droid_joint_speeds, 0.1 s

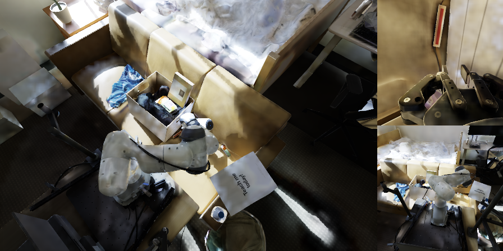R joints -43 89 36 -100 -23 162 -11, 522 129 -261, -3 61 -79, -3 79 61, 32. Camera 47 -350 1056, 33 31 -89, 68 -73 0

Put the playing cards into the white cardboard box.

[0.04, -0.05, 0.00, -0.11, -0.01, 0.09, 0.07, 0.63]
